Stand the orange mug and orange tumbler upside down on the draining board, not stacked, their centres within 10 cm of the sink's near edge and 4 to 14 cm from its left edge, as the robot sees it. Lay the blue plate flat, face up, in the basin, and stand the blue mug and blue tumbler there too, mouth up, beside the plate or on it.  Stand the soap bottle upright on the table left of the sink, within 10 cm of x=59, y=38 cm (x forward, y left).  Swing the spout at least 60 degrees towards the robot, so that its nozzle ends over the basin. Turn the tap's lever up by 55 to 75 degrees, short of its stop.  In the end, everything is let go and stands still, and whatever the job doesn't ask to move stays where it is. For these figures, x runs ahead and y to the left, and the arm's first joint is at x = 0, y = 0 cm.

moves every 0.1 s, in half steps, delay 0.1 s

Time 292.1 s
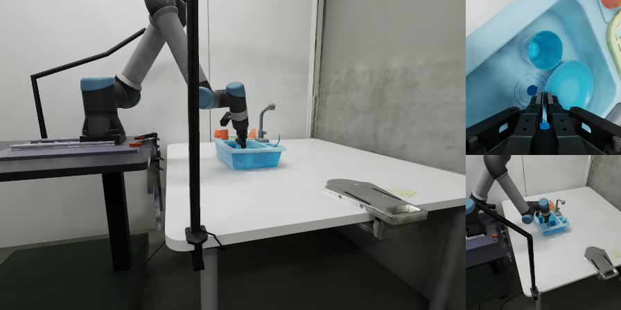C513 R513552517515590541531456585005

R498528498
R498522498
R500514498500500500522
R500508498500500500522
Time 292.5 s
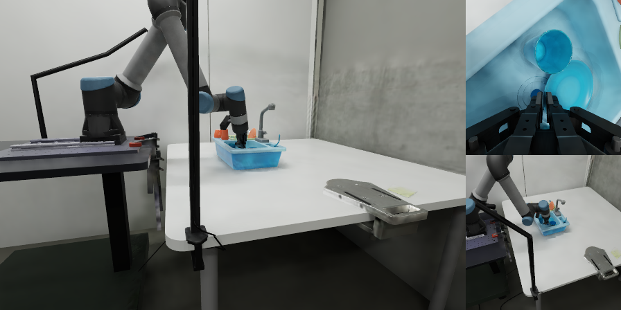C513 R513556517514590541531456585005

R500504498500500500522
R500502498500500500522
R500502498500500500508
hold
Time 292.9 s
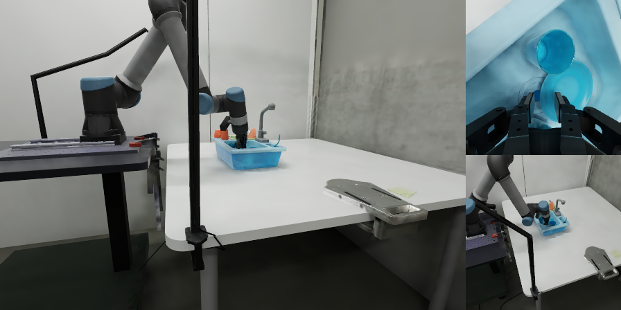C513 R513556517514590541531456585026

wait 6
R500474502
R500450502
R506428498500498500500
R512412495502496500500
R539406484508484500500
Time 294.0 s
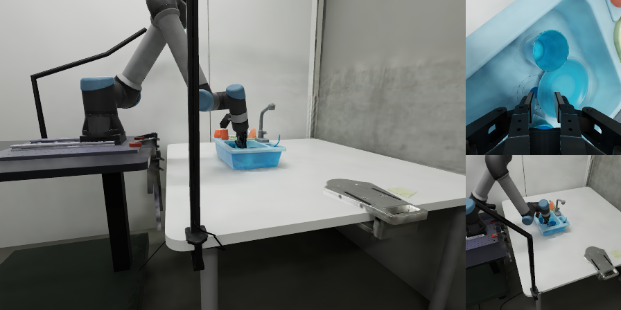C513 R513553517514590541531456585026

R565402474514474497500
R590402463520464497500
R608402456526458497500
R617402451528456496500
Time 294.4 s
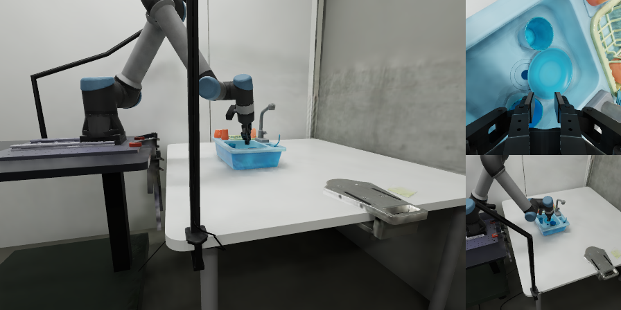C513 R520542514510588547523452585026

R621404449530454498500
R621406447530452498500
R621406447530452498500
R621406447530452498500
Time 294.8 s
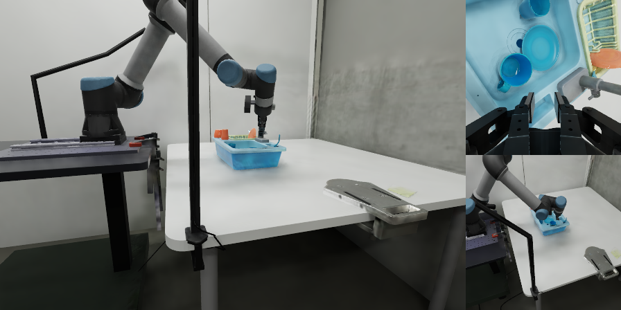C513 R534531508501581558506442581026

R621408447530452498500
R604414466526458499500
R587420483522464499500
R559428515514476499500
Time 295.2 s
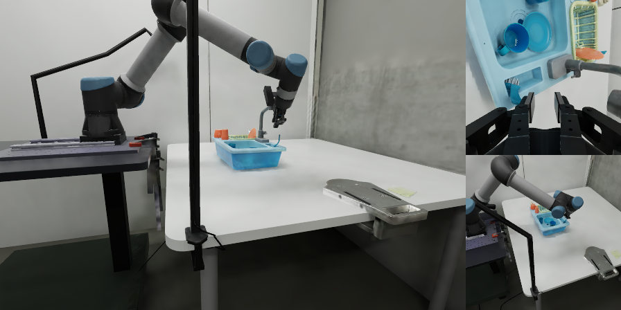C513 R549520502489574566490433573026

R536436538510486499500
R519442559504492500500
R510446572
R504448578
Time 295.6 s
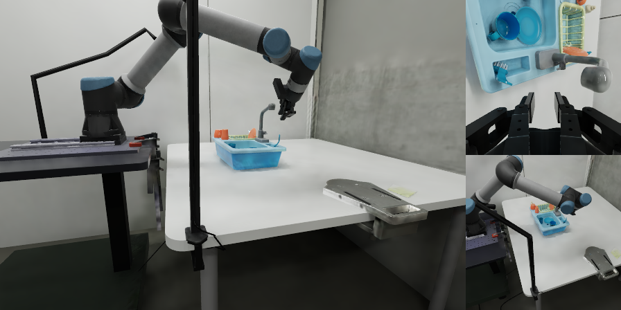C513 R555512505484571569484430569026

R503444580
R502454562
R501464544
R501474526
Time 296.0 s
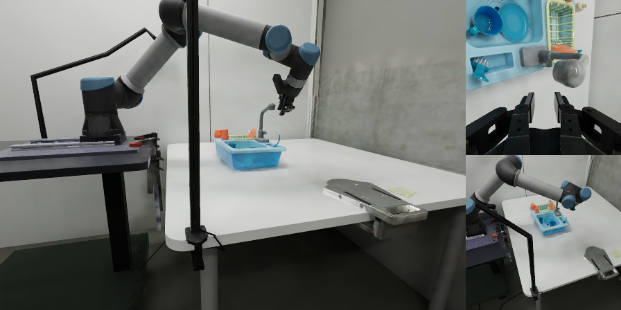C513 R555507514484571569484429569026

R501482514
R500486508
R500492502
hold
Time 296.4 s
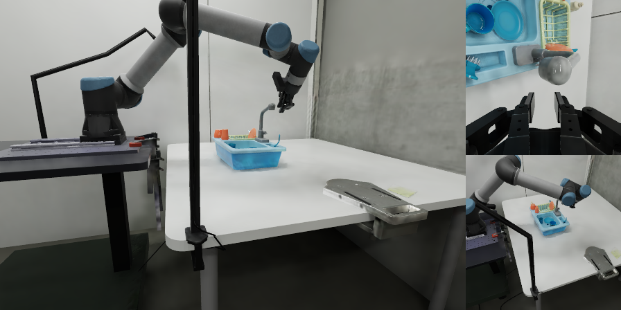C513 R555505516484571569484429569026

hold
R500504496
R500504496
R500504496
R500504496
R500504496
R500504498
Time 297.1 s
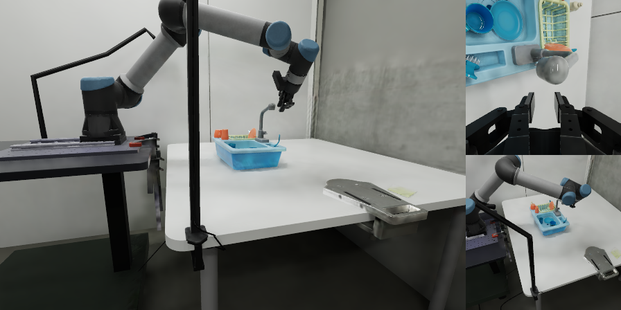C513 R555504516484571569484430569026

R500504500
R500504500
R500504500
R498504500
R498504500
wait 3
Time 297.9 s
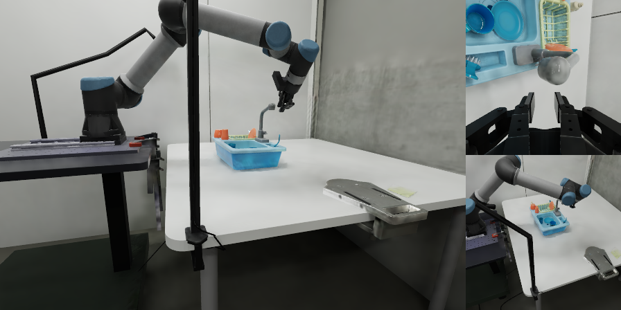C513 R555505516484571569484430569026

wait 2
R490500497
R478500493
R475500491
R469494488504498500500
R465492486506496500500
R467490486506496500500
